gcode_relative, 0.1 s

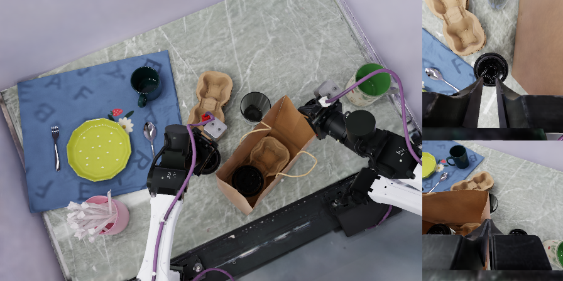R 246 -180 304, 86 34 -38, 37 -93 0, 3. L 273 80 190, 27 -59 -76, -89 -45 4, 25. Camera 66 139 1309, 20 -8 -98, -42 -91 -1

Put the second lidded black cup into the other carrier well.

T1 G91 G1 X0.0 Y0.0 Z0.0 A0.0 B0.0 C0.0 S1.6
T2 G91 G1 X-0.5 Y0.2 Z-3.9 A0.0 B0.0 C0.0 S24.5
